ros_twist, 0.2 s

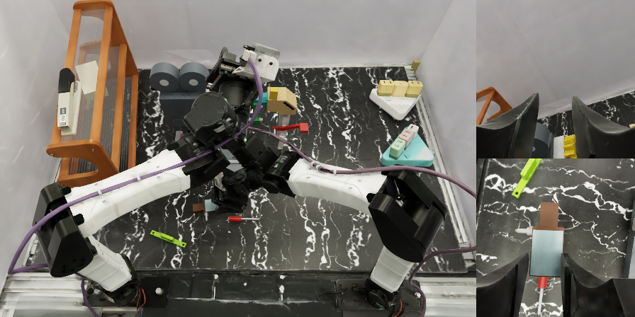R 194 84 107, -10 79 -61, 99 13 1, 34. L 359 31 433, 96 -9 25, 2 -92 -40, 34. Camera -172 -4 921, 52 4 -85, 2 -100 -4

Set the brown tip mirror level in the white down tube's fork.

right_twist: {linear: {x: 0.012, y: -0.076, z: 0.046}, angular: {x: 0.07, y: -0.09, z: -0.07}}
right_gripper: {position: 0.000}
left_twist: {linear: {x: 0.000, y: 0.000, z: 0.000}, angular: {x: 0.00, y: 0.00, z: 0.00}}
left_gripper: {position: 0.033}
